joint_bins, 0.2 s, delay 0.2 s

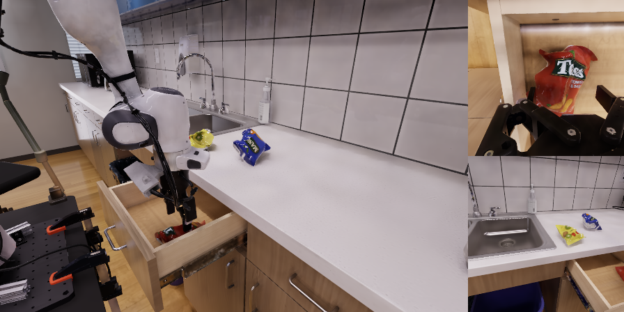R joints -1 20 -8 -151 17 170 -30, 405 -89 -79, 0 0 -100, -5 100 0, 87. Camera 193 -618 339, 55 74 -38, 80 -60 1

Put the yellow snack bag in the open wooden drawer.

147 100 107 124 82 106 169 255
